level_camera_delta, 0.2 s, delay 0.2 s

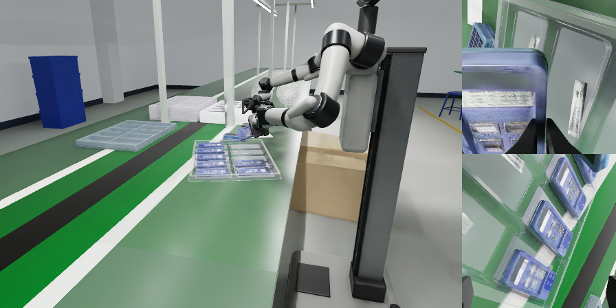R 81 338 1549, -42 60 -68, -43 -80 -43, 78. L 114 366 1358, -2 64 77, 23 75 -62, 5. Camera 477, 0 32 95, 100 0 0

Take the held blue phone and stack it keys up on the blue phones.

R523492457467506502501 L509476524534498489495
